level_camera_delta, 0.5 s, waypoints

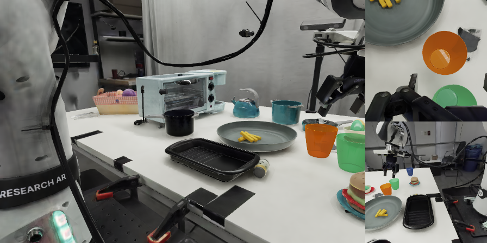R 376 149 562, -8 91 42, 98 1 19, 87. Camera 279, -1 26 96, 100 4 0

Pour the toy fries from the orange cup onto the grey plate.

R497496499499500499501
